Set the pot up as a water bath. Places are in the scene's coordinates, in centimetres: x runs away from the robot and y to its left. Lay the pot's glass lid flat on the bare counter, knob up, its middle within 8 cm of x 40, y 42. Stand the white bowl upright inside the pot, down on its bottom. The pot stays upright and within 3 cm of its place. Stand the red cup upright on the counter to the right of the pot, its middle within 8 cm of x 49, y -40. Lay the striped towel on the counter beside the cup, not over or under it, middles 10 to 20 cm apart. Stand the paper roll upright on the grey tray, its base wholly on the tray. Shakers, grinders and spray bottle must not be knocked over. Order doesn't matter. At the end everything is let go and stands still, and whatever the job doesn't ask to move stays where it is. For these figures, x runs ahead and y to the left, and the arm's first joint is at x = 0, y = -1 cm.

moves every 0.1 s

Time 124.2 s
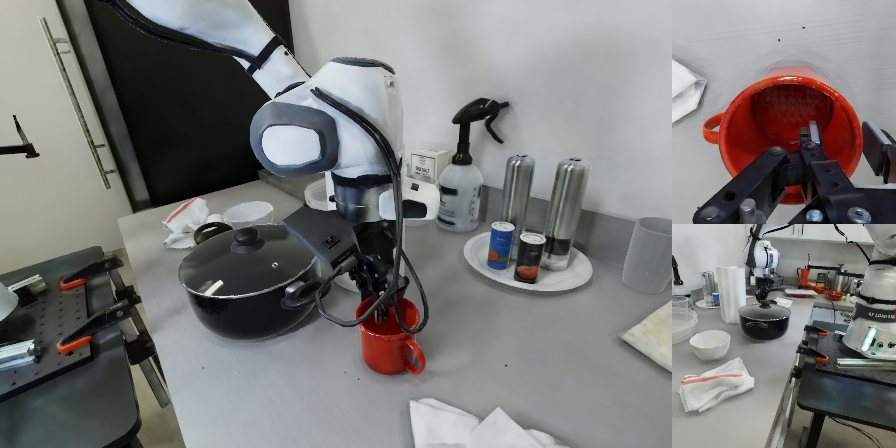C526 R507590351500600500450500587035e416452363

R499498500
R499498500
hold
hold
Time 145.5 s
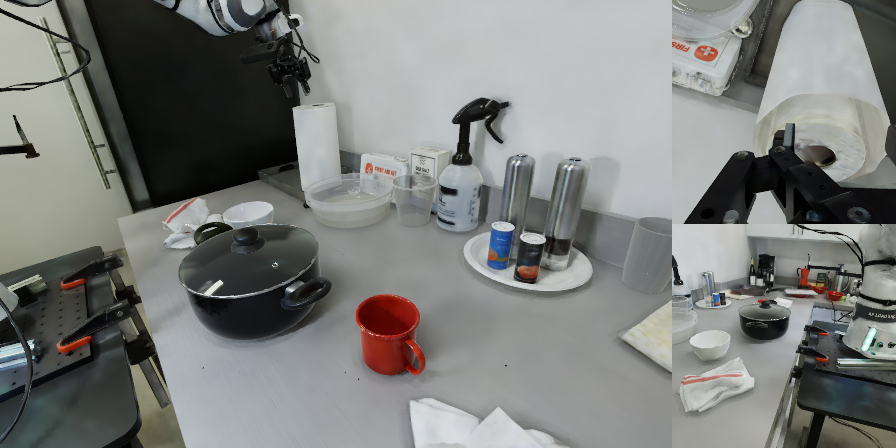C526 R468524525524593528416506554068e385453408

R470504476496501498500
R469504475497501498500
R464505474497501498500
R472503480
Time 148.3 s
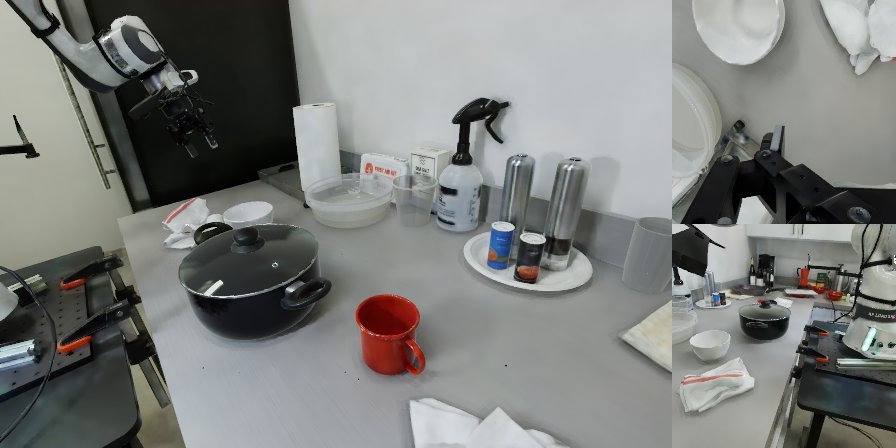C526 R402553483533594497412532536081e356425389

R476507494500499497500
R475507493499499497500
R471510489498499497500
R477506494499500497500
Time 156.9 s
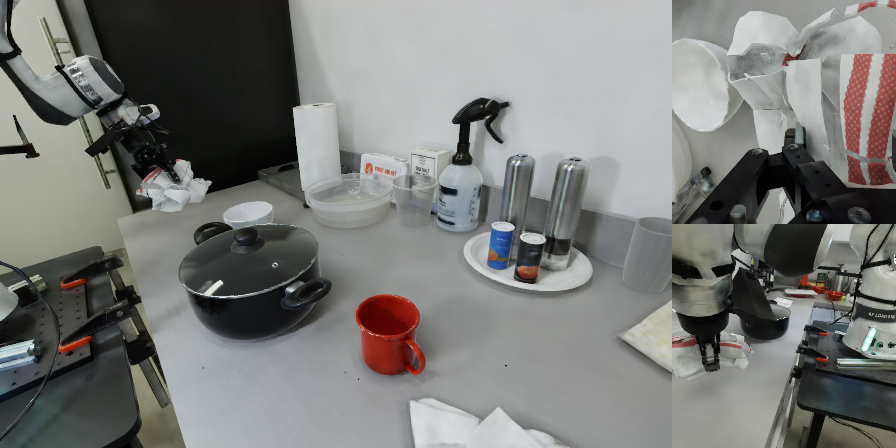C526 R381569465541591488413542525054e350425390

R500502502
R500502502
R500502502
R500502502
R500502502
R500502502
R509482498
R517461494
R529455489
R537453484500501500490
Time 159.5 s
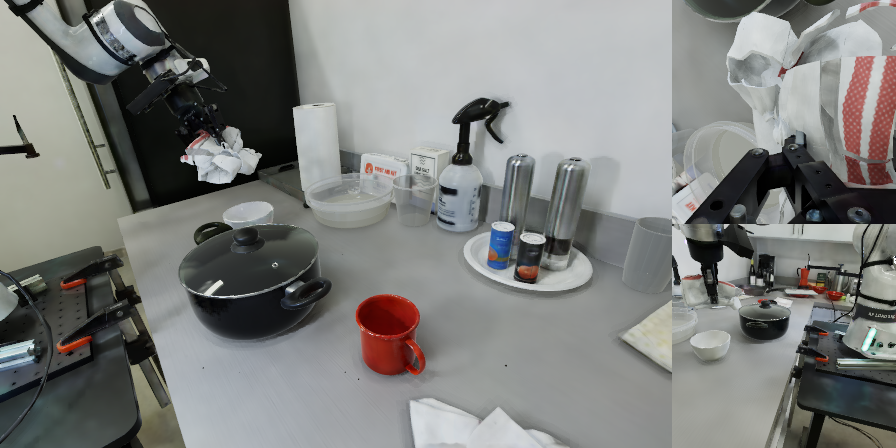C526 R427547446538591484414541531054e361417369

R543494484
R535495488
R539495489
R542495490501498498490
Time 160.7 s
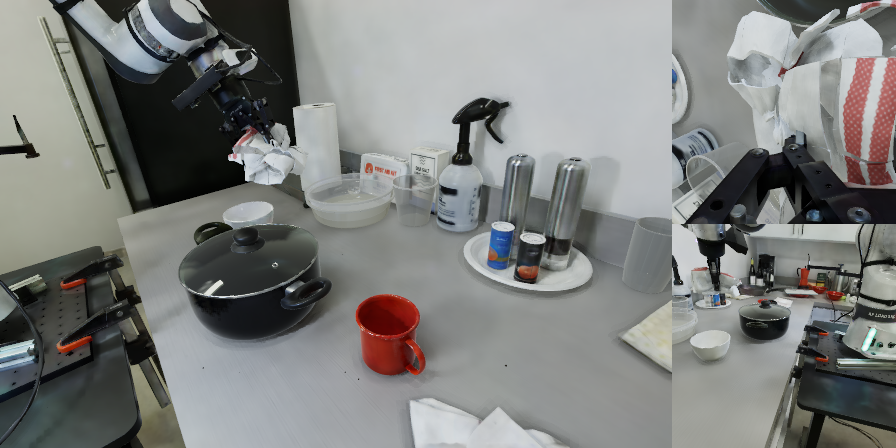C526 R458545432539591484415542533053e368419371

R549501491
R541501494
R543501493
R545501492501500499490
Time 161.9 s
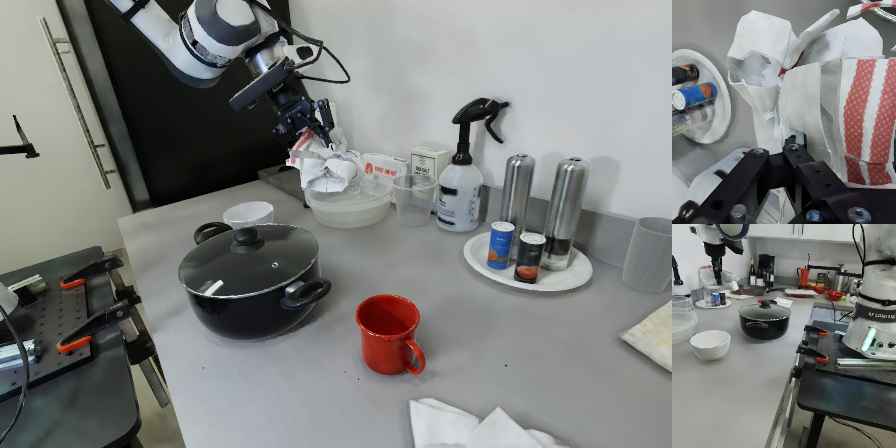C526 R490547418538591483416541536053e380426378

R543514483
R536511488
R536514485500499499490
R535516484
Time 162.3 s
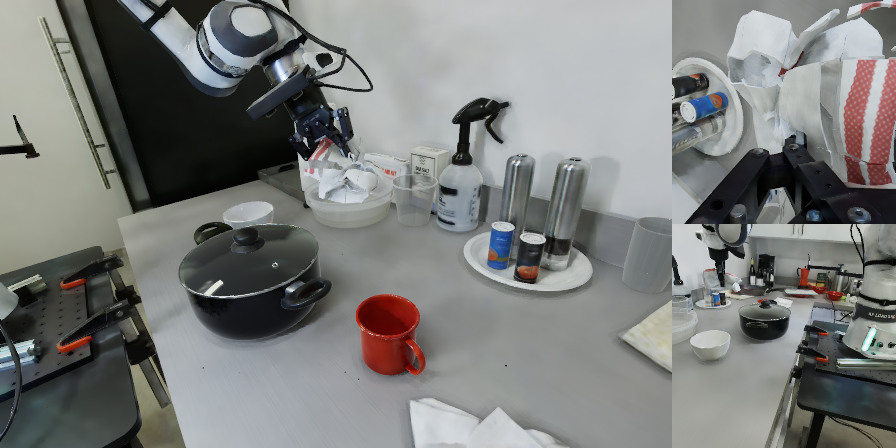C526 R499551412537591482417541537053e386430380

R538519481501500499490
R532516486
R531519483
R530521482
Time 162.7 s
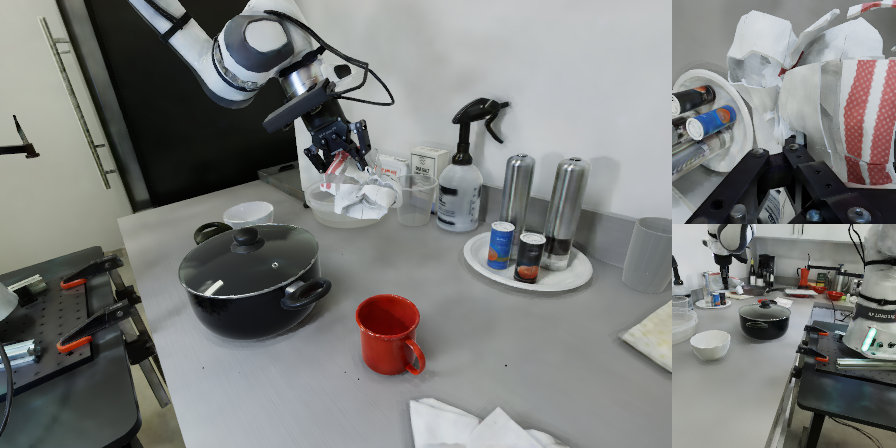C526 R506557404536591482417541538053e392434381

R532524478
R528519484
R528521482500499498490
R527523481
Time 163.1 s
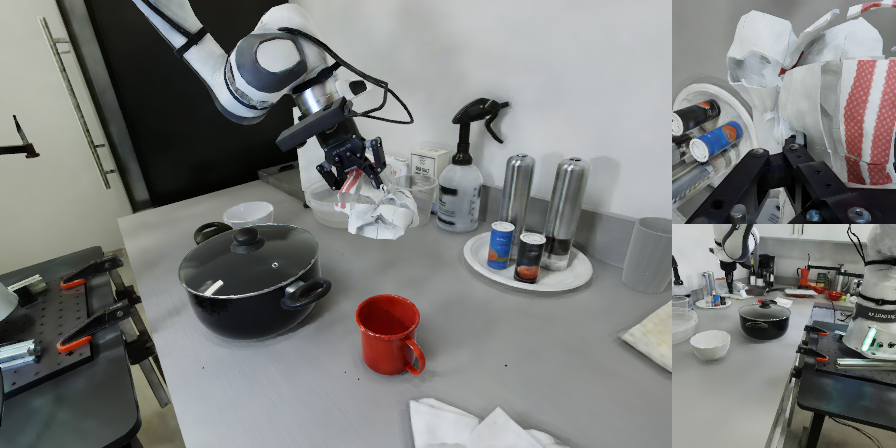C526 R511563397536591482417541538053e398438380

R529526478
R525521484
R525524483501499498490
R525527484
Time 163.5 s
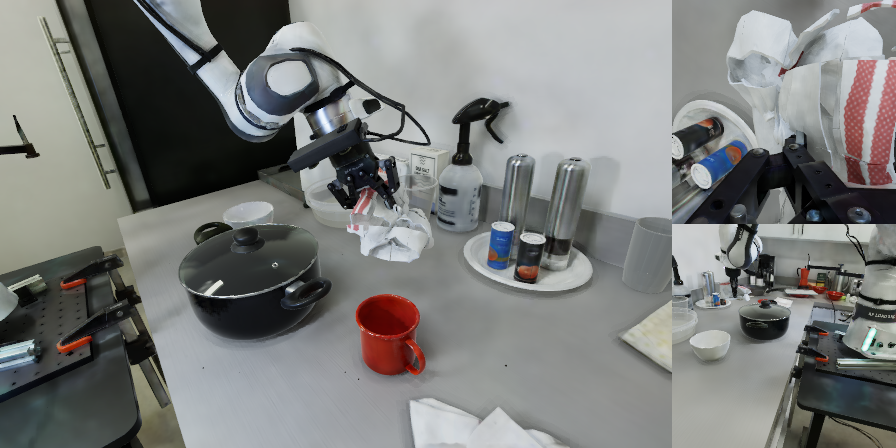C526 R516570389536591481417541539053e403444379

R526532482501500498490
R523526487
R520529492
R517529498500498498490
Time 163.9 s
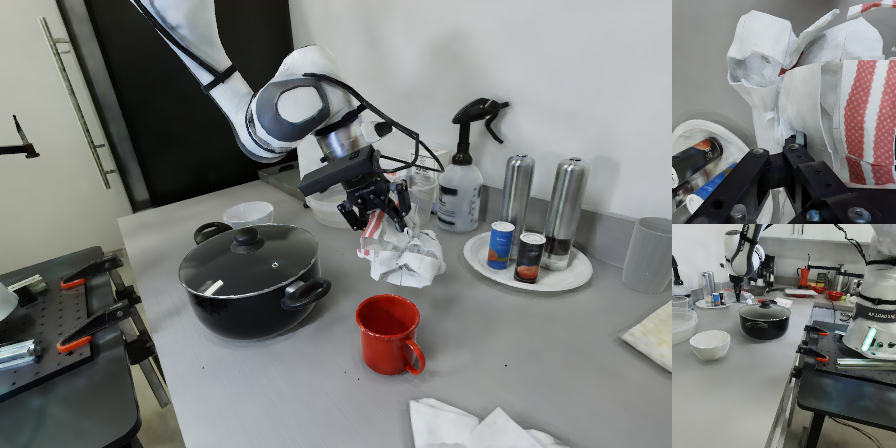C526 R520579383536591481418540540053e409449379

R515528502500498498490
R514526502500498498490
R514522502501498497490
R513518502501498497490
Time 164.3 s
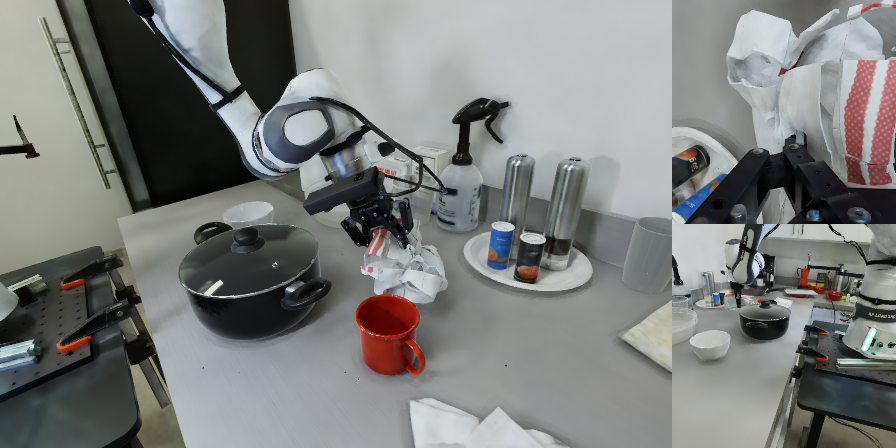C526 R521587383536591481418541539053e412455380

R512512502501499497490
R511509503
R511508504
R510508504
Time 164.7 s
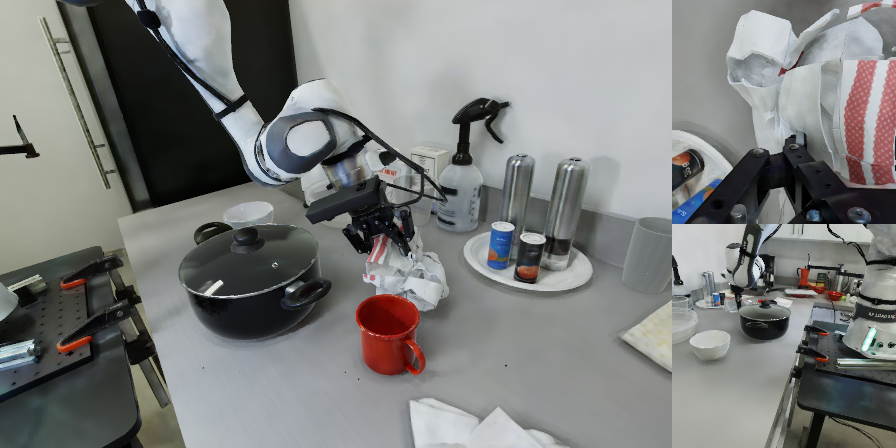C526 R521590382536591481417541539053e413458381

R510509504
R509510504
R509508503
R510505503502500498536
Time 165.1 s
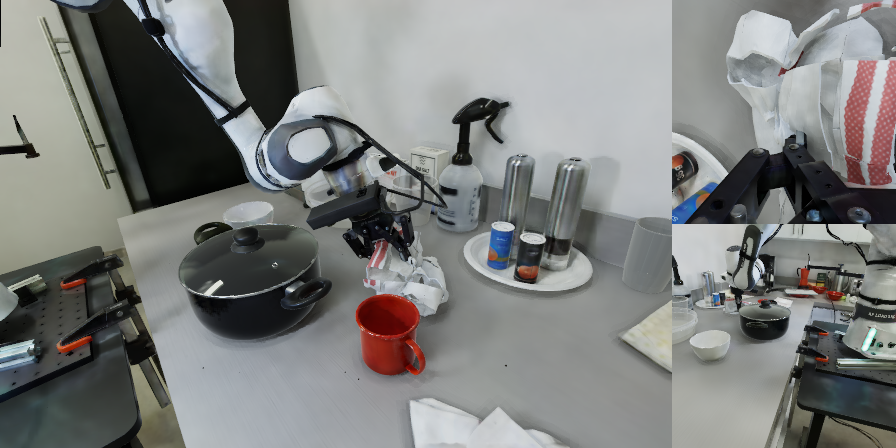C526 R521593383536591481417541539053e414459381

R510502503502500498536
R510500504502500498536
R509500504501499498529
R508500504501499498520
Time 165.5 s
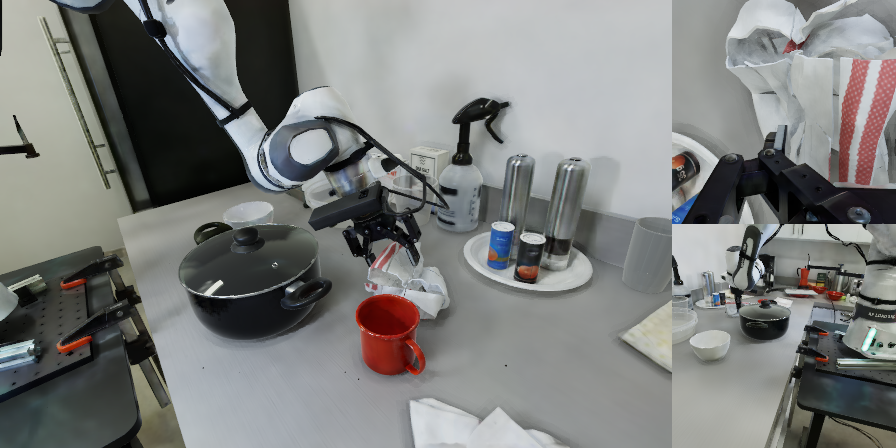C526 R522593383537591481418541539082e415460381

R506501503501499498511
R504502502
R502502500
R501501500
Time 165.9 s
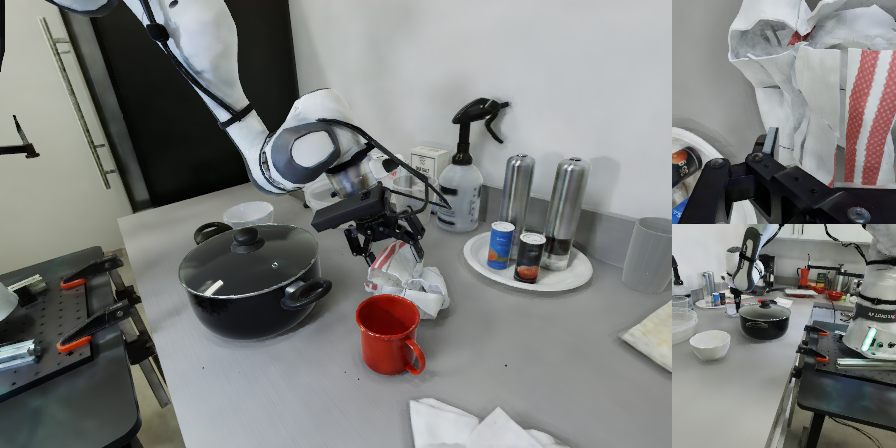C526 R523593383538591482418542539089e415461381

hold
hold
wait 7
R491479504
R482458508
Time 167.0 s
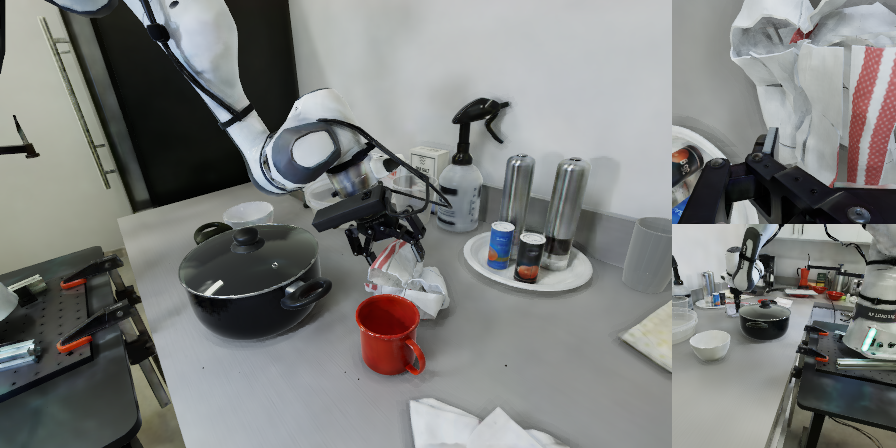C526 R524592384539591483418542539089e414459381

R477438510
R470424508
R453428500499504506500
R438437492501507509500
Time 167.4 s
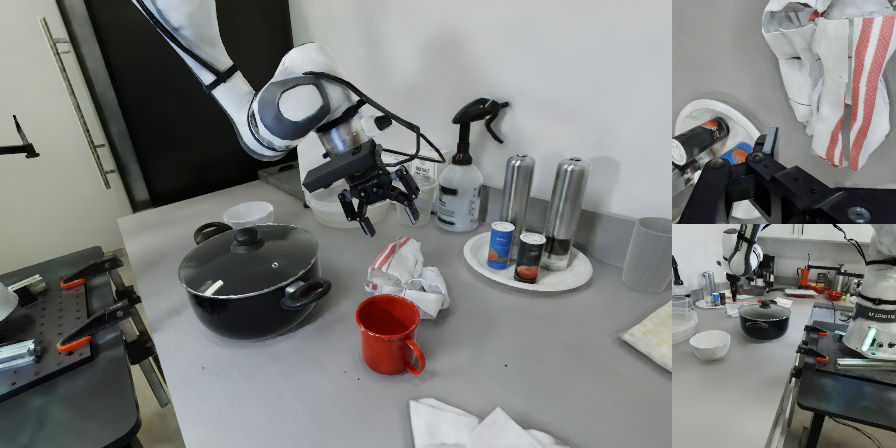C526 R521574388539591484419542541089e407448379

R430454488502508511494
R428467486503509511494
R429476487504509511495
R430481489505510511500
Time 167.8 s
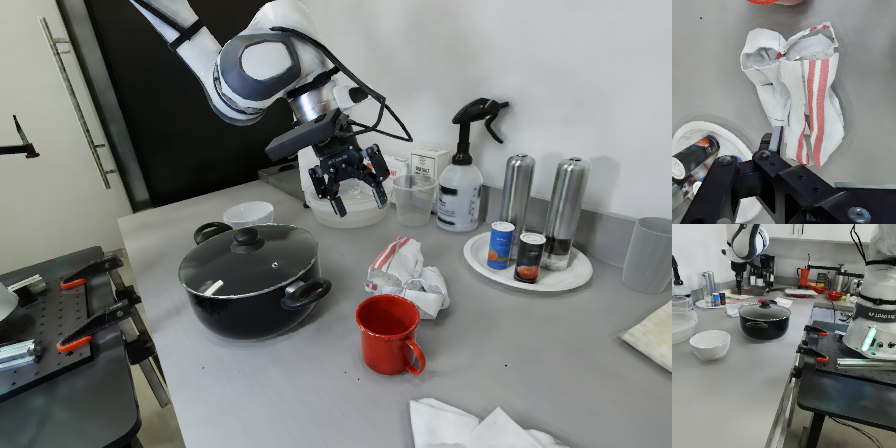C526 R506564385530594484419534548083e397434373

R431482491505510511500
R432481492506510510500
R432481494506510510493
R432481494506509510493
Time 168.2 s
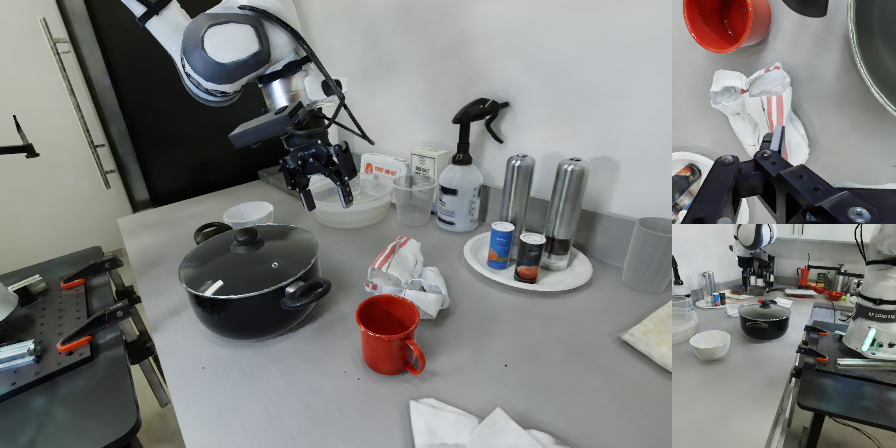C526 R491560383520597487421524556079e388427368

R432481494506509510494
R432482494506509509500
R433482494507510509500
R435483495507510509500
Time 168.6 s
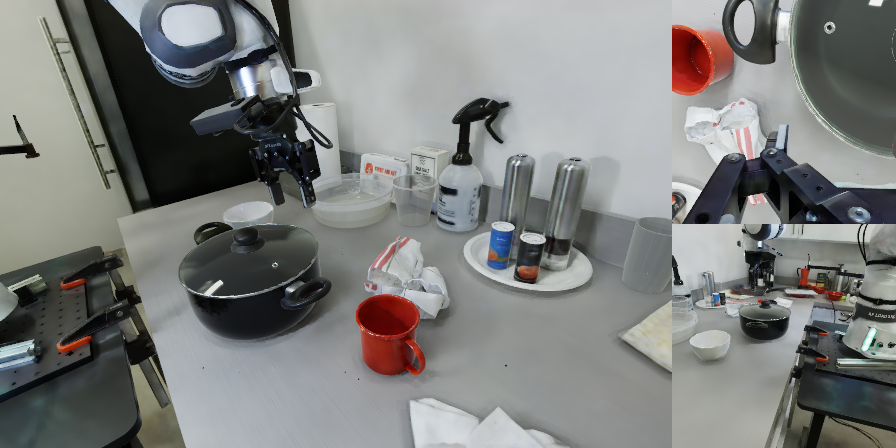C526 R476556381511599491424514564076e380421361

R447486497506508507500
R453488497505507506500
R458490497504506506500
R461492497504505506500
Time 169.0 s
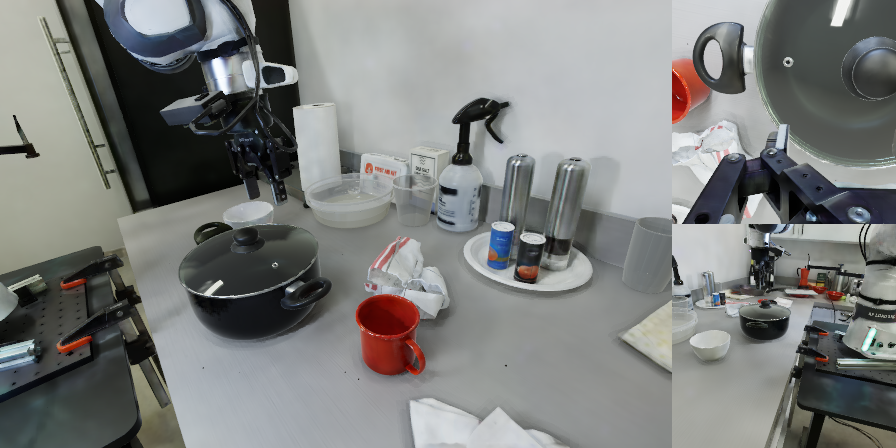C526 R466553380506600495428508569076e372418355

R465493497504505505500
R469493497503505504500
R472494496502504504500
R474494496502504504500
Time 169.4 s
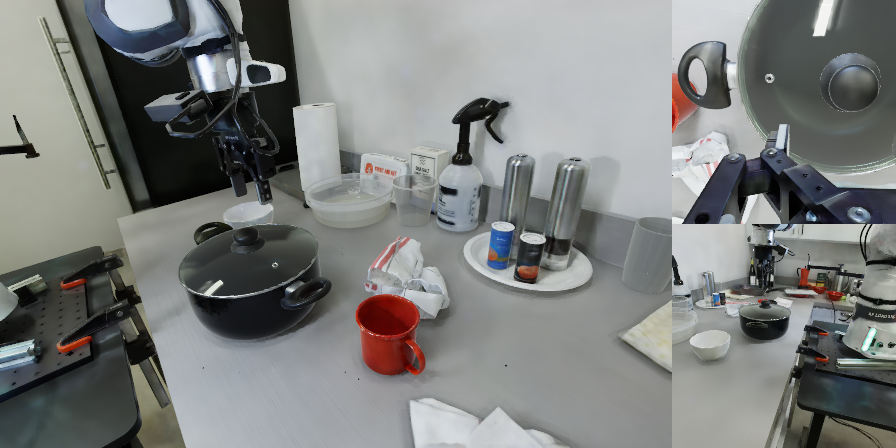C526 R461552380504600498430504571076e369416352

R476495496502504504500
R477495496502504504500
R477495495502503503500
R480496495501503503500
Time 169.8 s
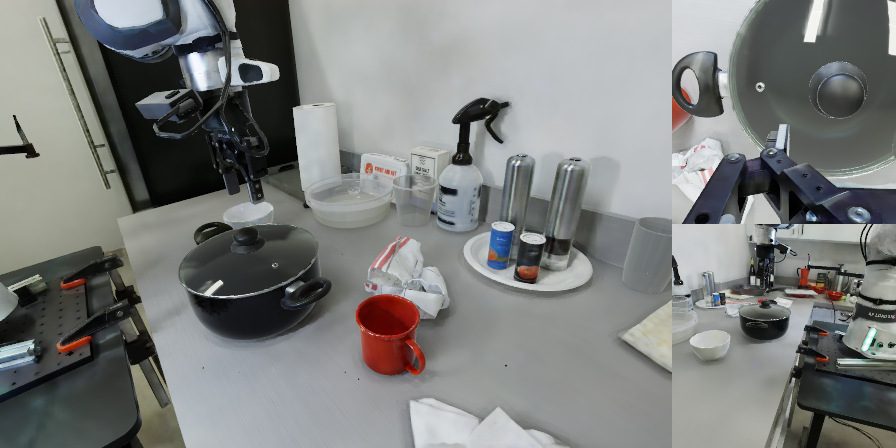C526 R458551380502600499431502572076e367416351

R483497495501503503500
R486497495501502502500
R487498495501502502500
R488498495
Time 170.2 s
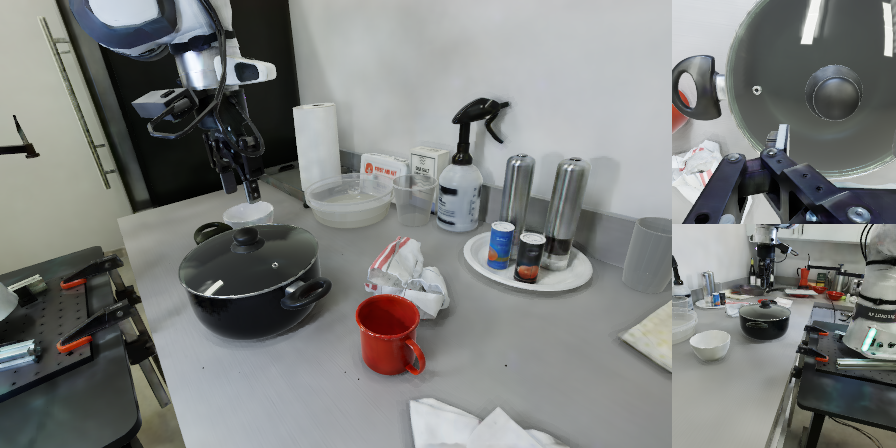C526 R457550380502600500431501573076e365415350

R488499495
R489498497
R492498499
R496498500
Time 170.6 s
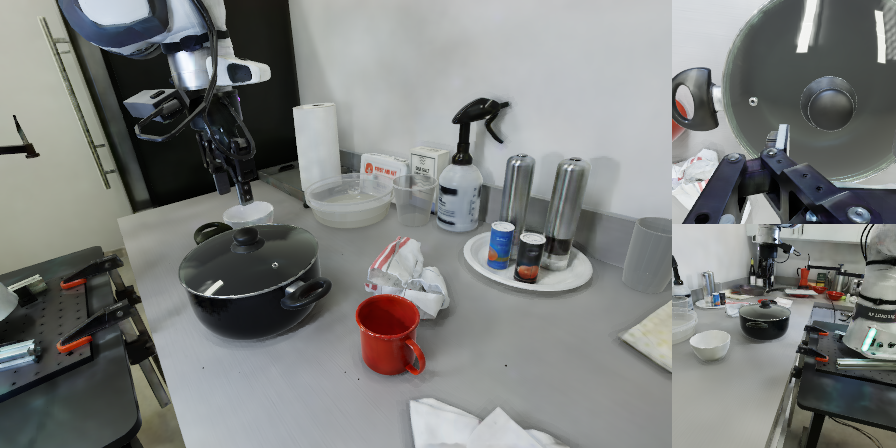C526 R454550379500600501432500574076e364415348

hold
hold
hold
R501502501
R501502501
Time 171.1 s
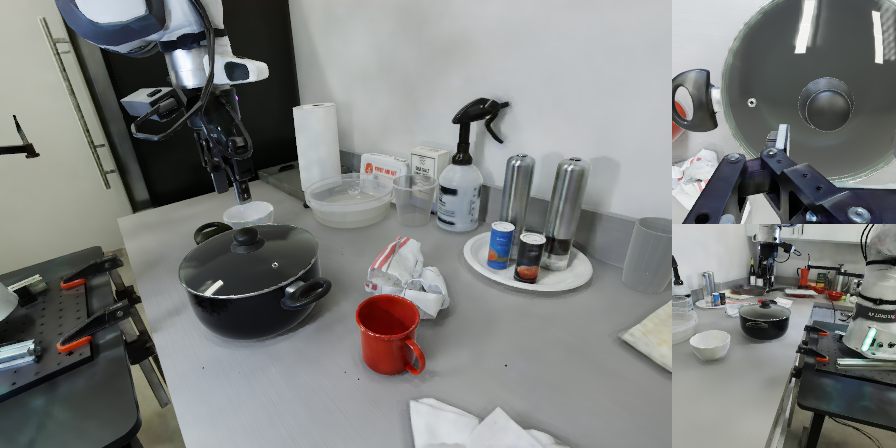C526 R454550379500600501432499574076e363415348

R501502501
R501502500
R501502500
R502502499
R502502499
R501514502
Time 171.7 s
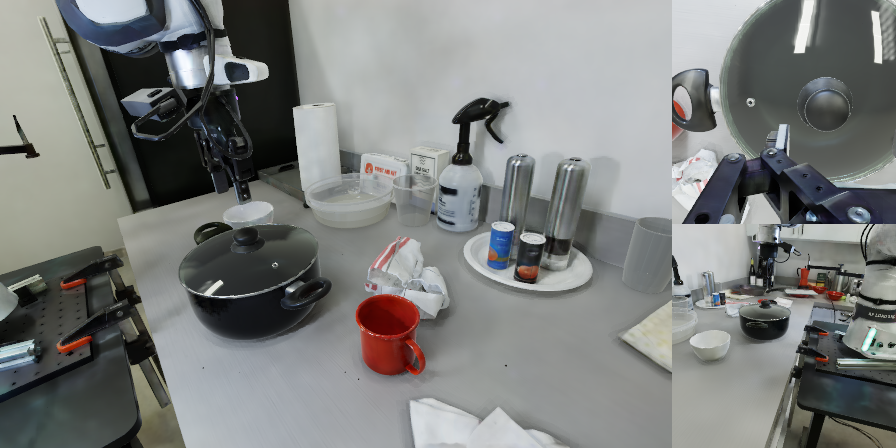C526 R454550379500600501432499574076e364415348

R501527504
R502536505
R503542505
R504538503
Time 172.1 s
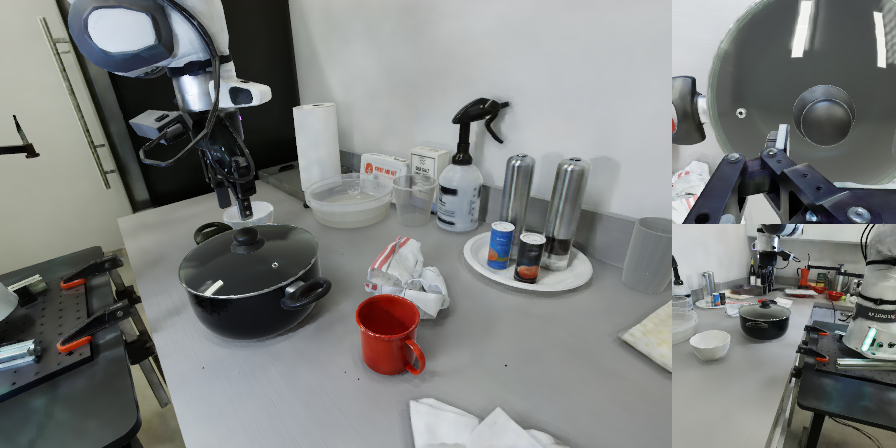C526 R453559380499600500433500574076e369416353

R505532502
R505523502
R505517502
R505511503
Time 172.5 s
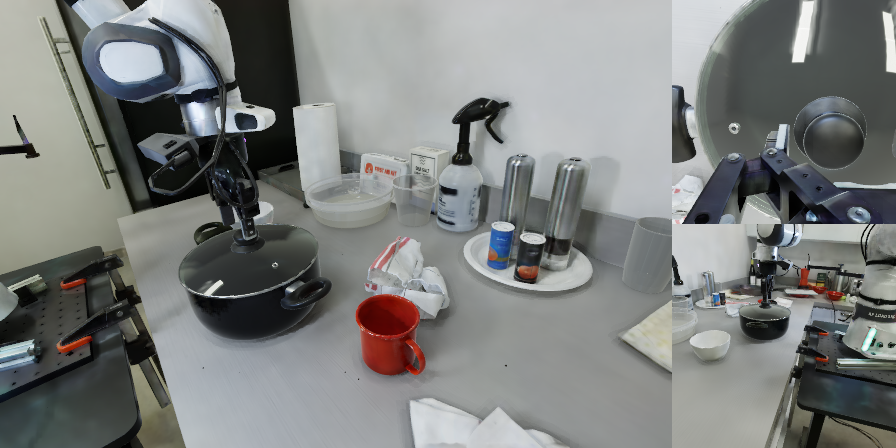C526 R453566379499600499434500575076e374418357

R505508504
R505505504501498499460
R505503505501498499460
R505502505501498499460
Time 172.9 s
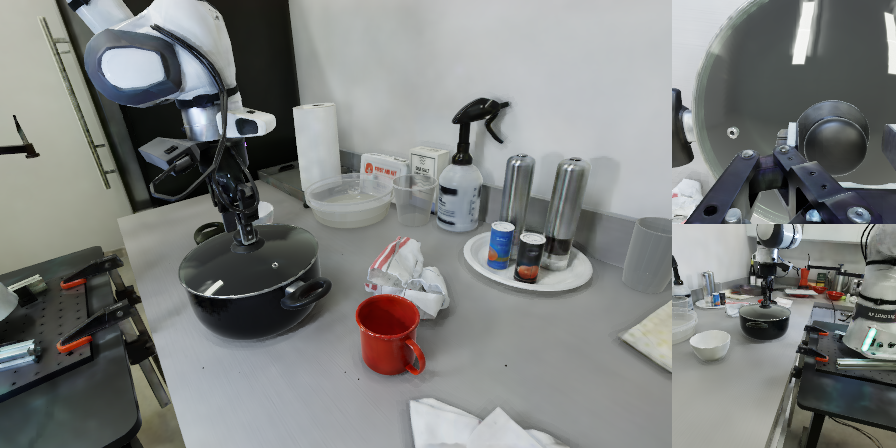C526 R452567379498600499434500575058e375419358

R506501505501498498460
R506501505501498498460
R505501504501498499460
R505501504501498499460
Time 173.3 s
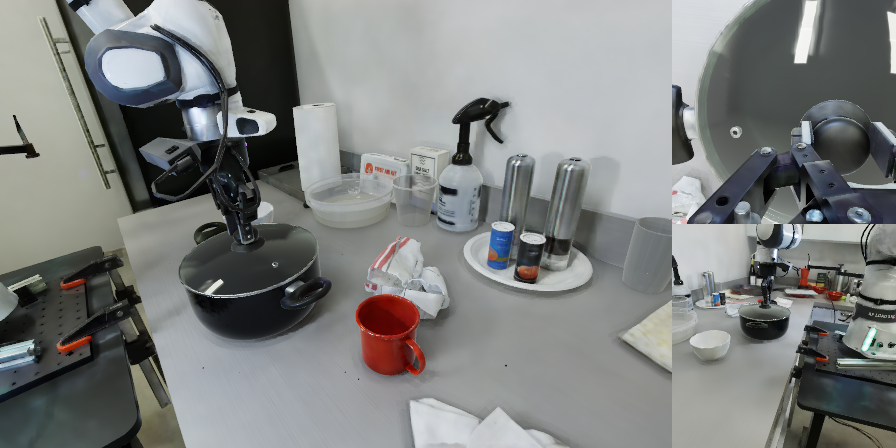C526 R453567379499600499433500574045e375419358

R504501504501499499460
R504501504
R504501503
R503501502
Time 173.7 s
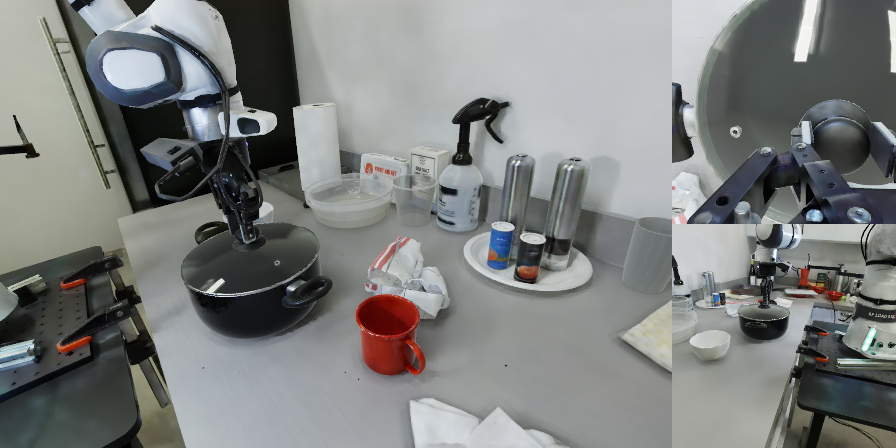C526 R453567380500600500432500574045e376419358

R502501501
R502486500
R501471500
R493457510
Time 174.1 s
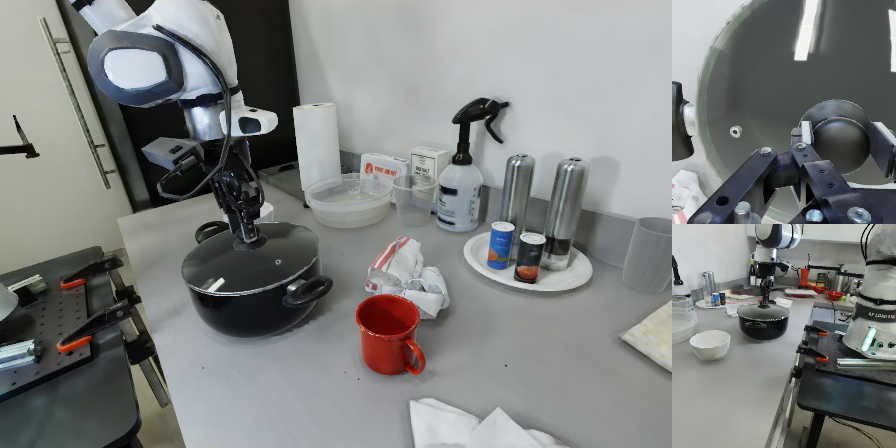C526 R454567381499600499432500573045e375419358

R484443519500500500490
R478447524
R475457523501500499490
R474471515
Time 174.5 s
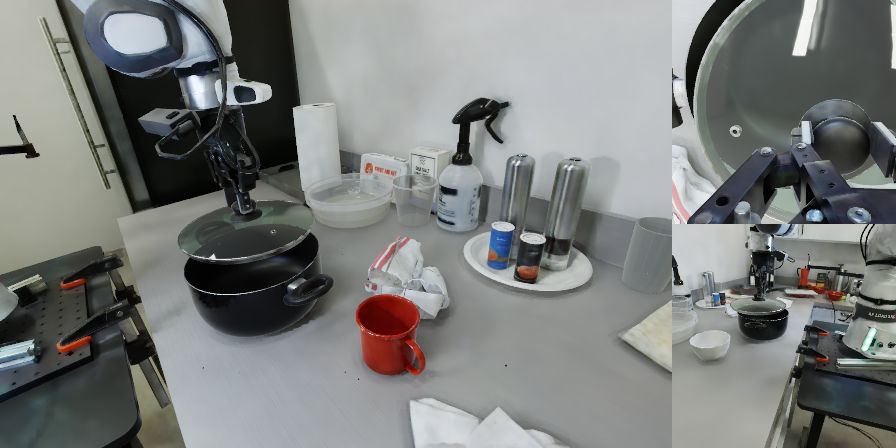C526 R451557390500600501430499572045e368416354

R475482507
R477487501
R481488499
R483487499
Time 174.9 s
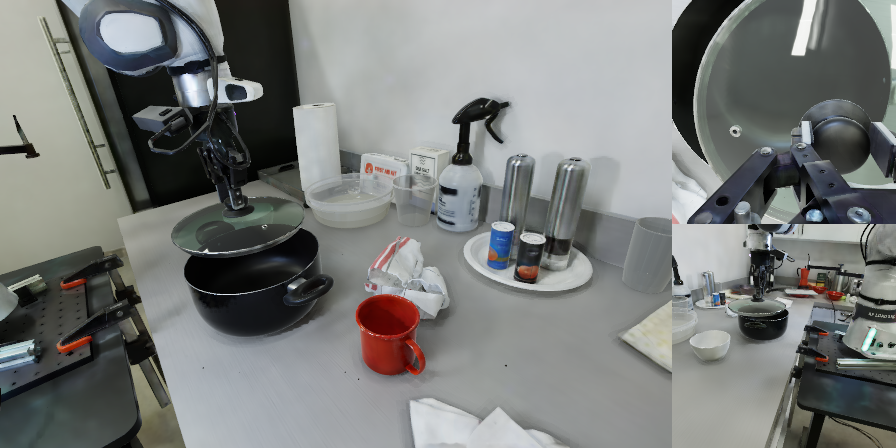C526 R447557393499600501430499572045e366416354

R485486499
R485485499
R485485499499501499490
R487485497
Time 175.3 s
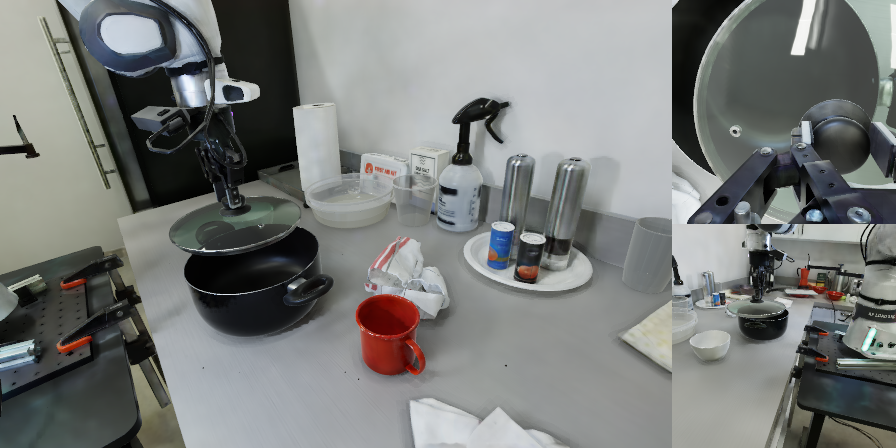C526 R445557395499600500430499571045e366416354

R489485494
R491485492
R492485491
R492485491
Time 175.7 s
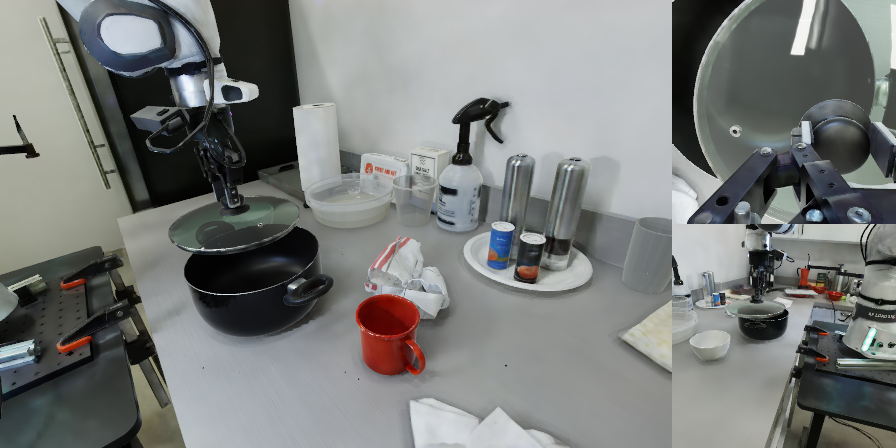C526 R444557396499600500430499571045e365416354

R492485491
R493485492
R496485495
R500487498
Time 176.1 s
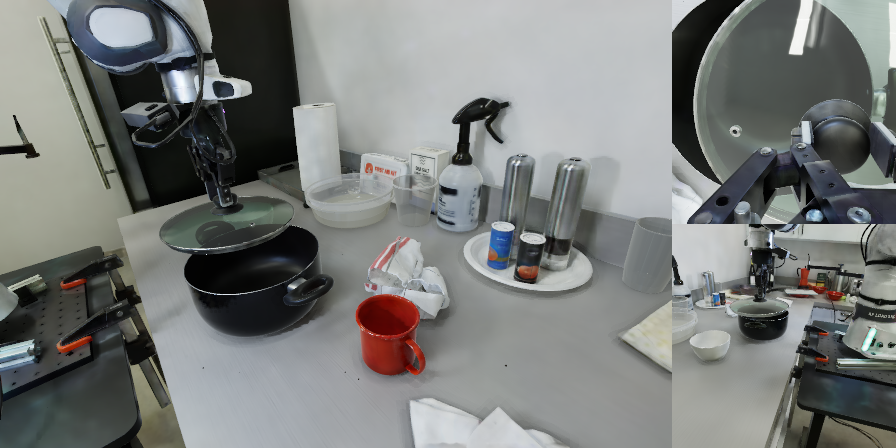C526 R442555393499600499431500572045e363415351

R501491501
R502496502
R502500502
R502503501
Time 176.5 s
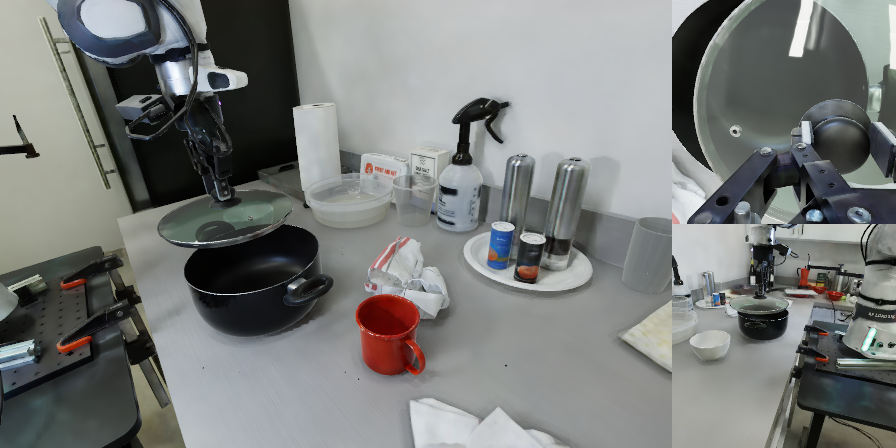C526 R442552394500600500431500572045e360415349

R502503501
R503503500
R503503500
R503503500
R503503500
R503502501
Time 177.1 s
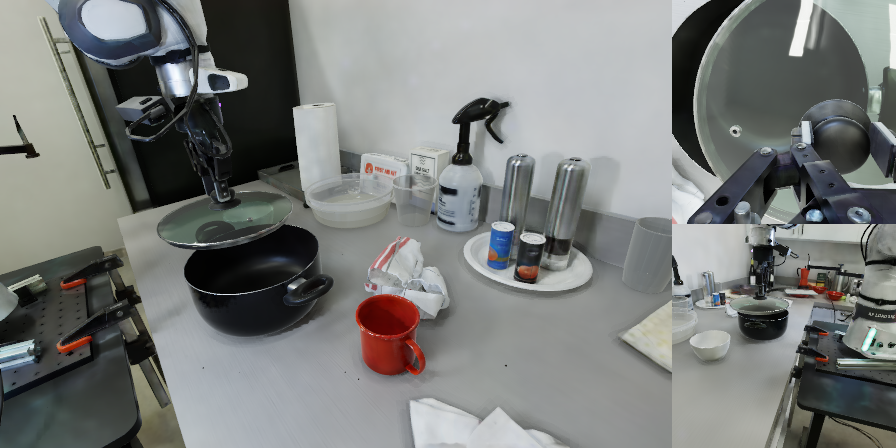C526 R441553393499600500431500572045e361415349

R504501501
R504500501
R504499502
R503499501
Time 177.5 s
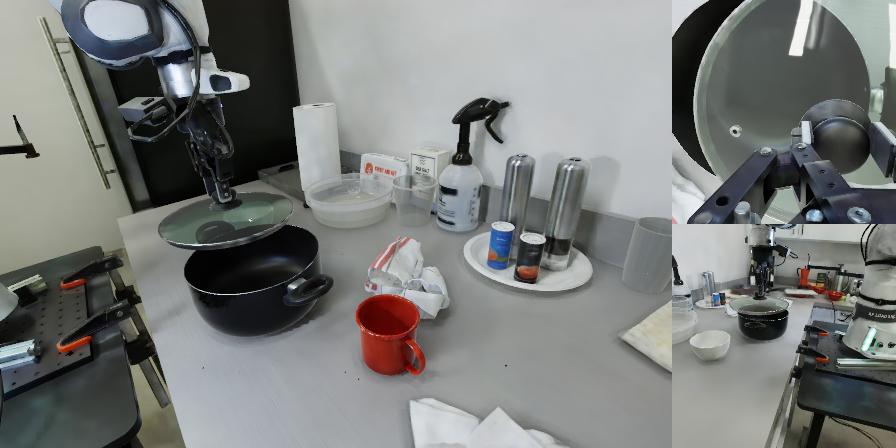C526 R442553394500600499431500572045e361415349

hold
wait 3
R490501512
R480501523501499500490
R471502534501498500490
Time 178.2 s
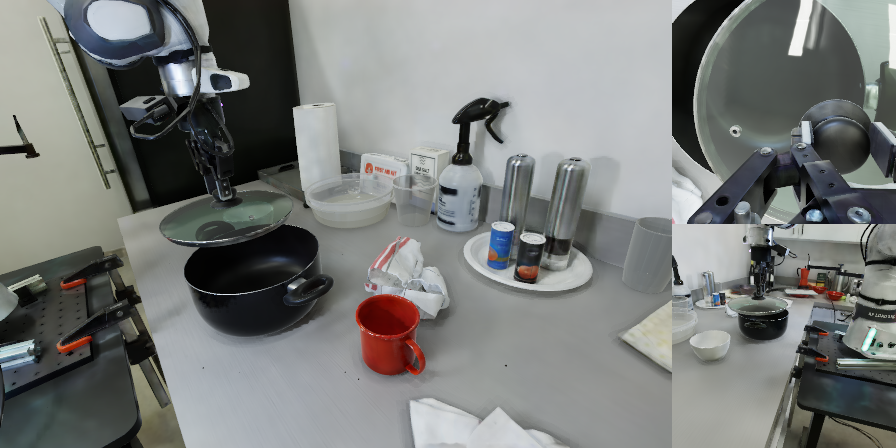C526 R441553397500600499430500572045e361415350

R473502528
R470502528
R468501528501500500490
R465501532501499500490
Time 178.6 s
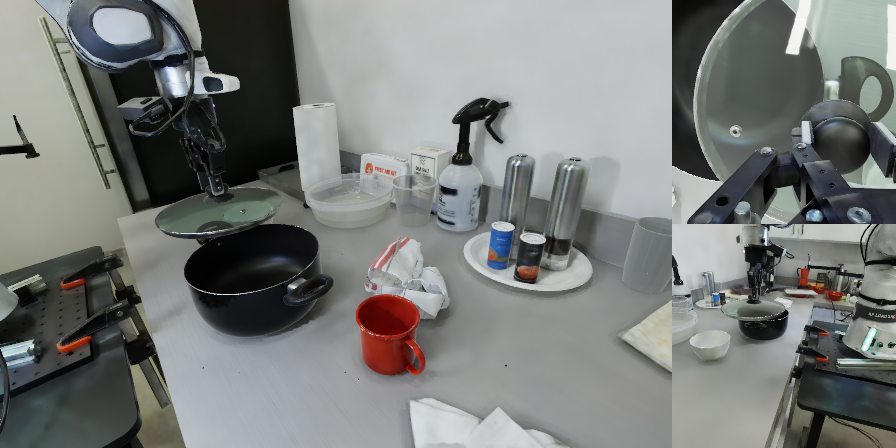C526 R434554406500600498429501570045e360415352

R471500525
R470500526
R468500527
R464500531502500500490
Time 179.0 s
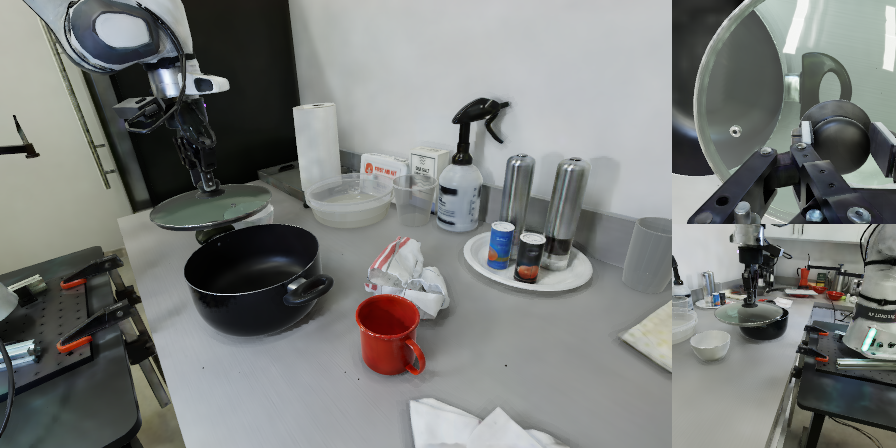C526 R426554415500600498428502569045e359415353

R470500524
R469500525
R468501526
R464501531502500501490
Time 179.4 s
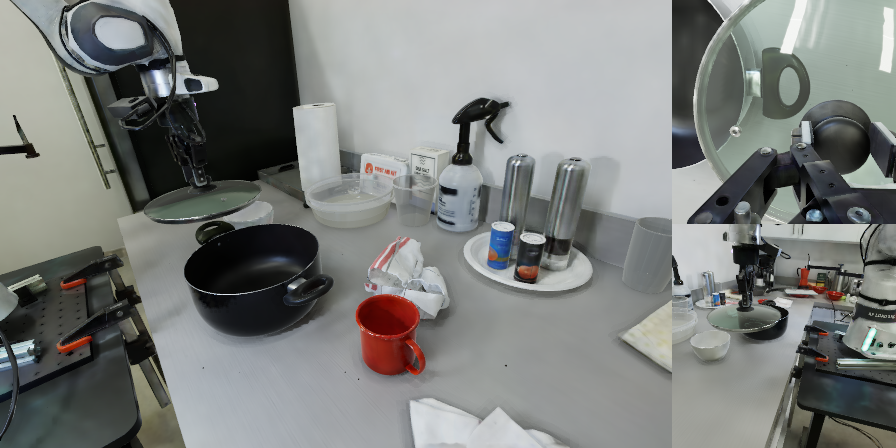C526 R419554423501600498427502568045e358414355

R470502524
R470503526
R470504528
R467504533502500502490
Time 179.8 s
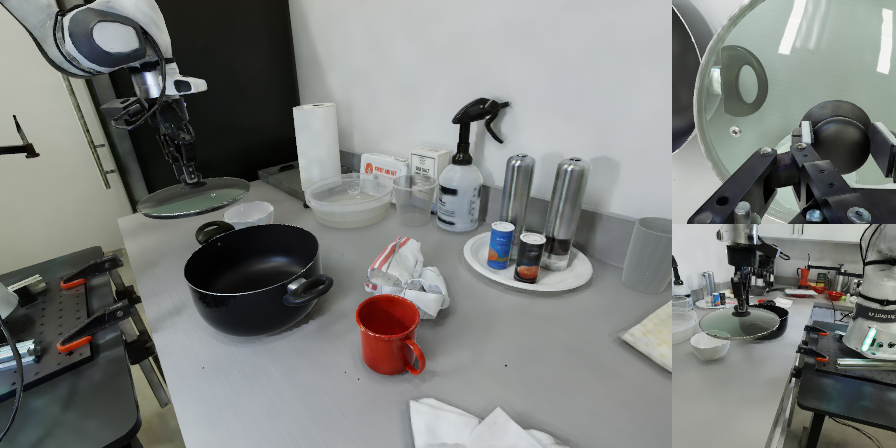C526 R410554431501600499426502567045e357415357

R474503527
R473504529
R473505531501500501490
R469507535
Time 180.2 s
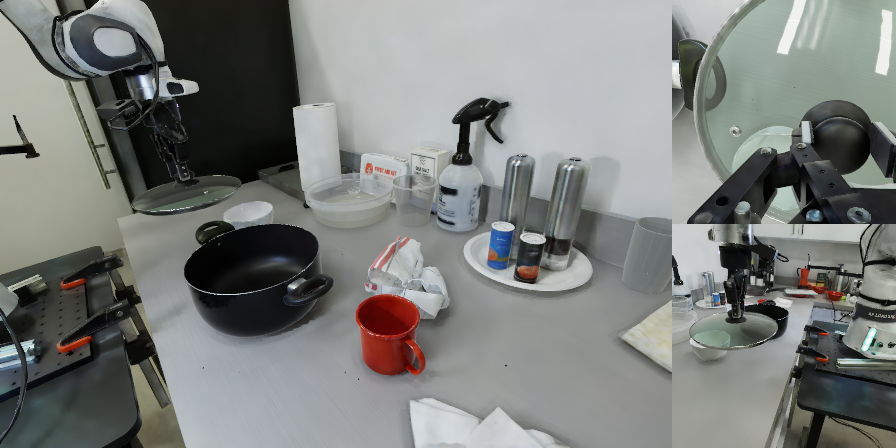C526 R403555439501600500424501566045e357415360

R475506528
R474508529
R474510530500500502490
R470511535
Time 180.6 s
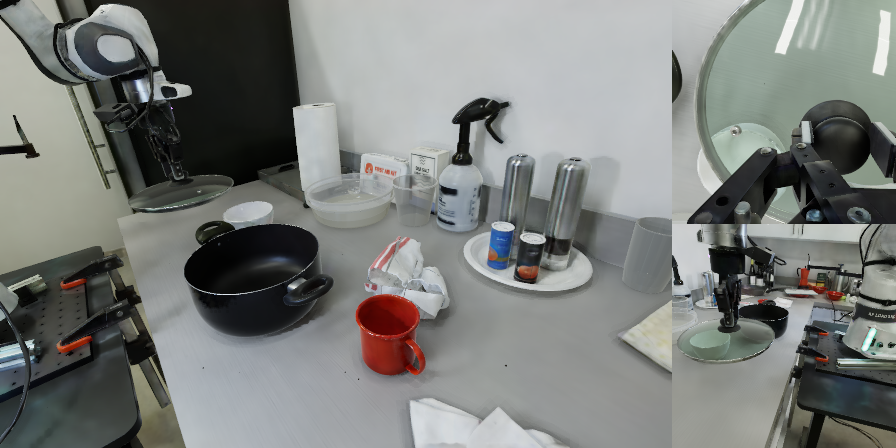C526 R395557447501600500424501565045e358416365

R476509527
R476512529
R476515530
R473518534500500501490
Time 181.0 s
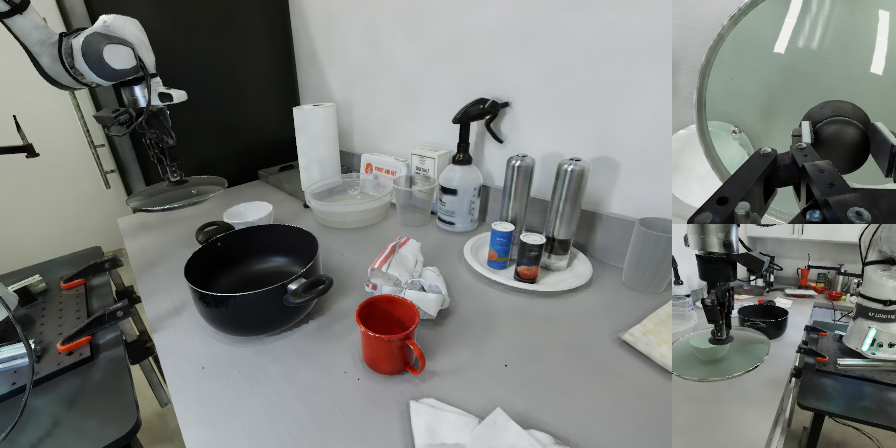C526 R388560456500600500424500565045e359418372

R479515526
R479517528
R480518530
R477520534500499500490
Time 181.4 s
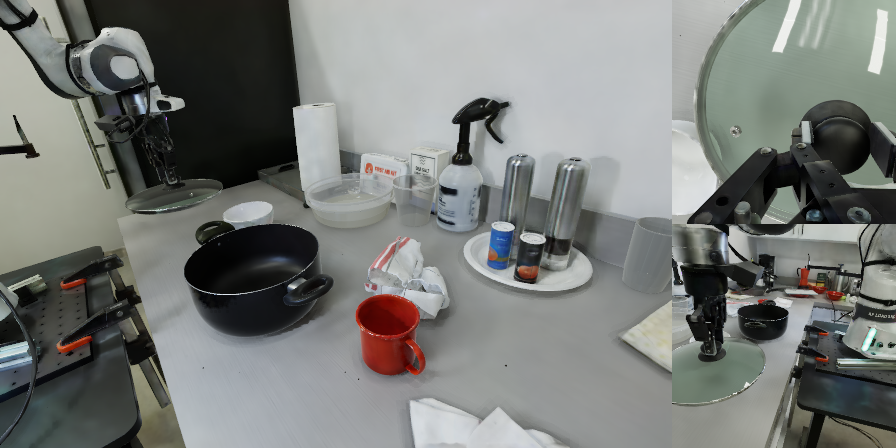C526 R381564464500600500423500564045e361421379

R482516527
R481518528
R480519530500499500490
R478521535
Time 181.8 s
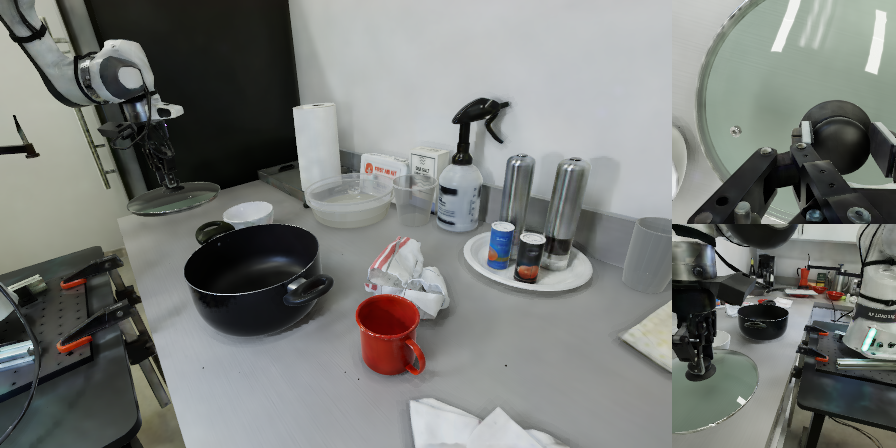C526 R376569472500600500422500563045e362425387

R482517527
R481519529500499500490
R481521530
R479523534500498500490
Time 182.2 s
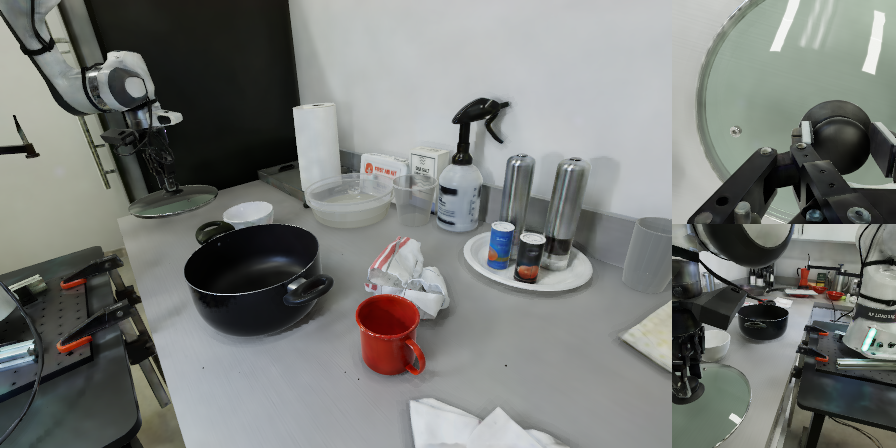C526 R370574481500600500421500562045e362430395

R483518527
R486523523
R490524517
R492525514
